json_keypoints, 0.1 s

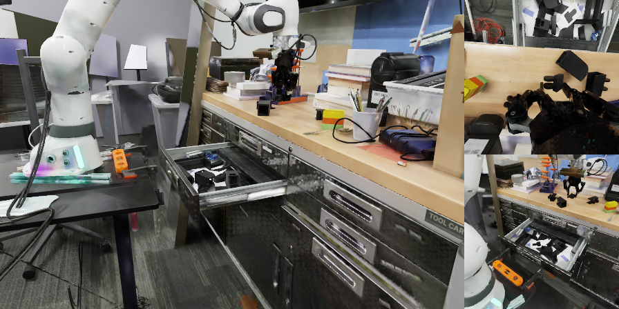R 712 16 69, 1 0 -100, -12 99 0, 49. Camera 135 -1100 257, 30 90 -31, 95 -32 0
{"arm": {"points": [710.2, 16.3, 189.2, 715.5, -17.8, 69.2, 707.6, 50.5, 69.1]}}

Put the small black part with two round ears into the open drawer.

{"arm": {"points": [704.9, 19.2, 195.9, 706.0, 5.5, 75.8, 702.7, 34.0, 76.0]}}
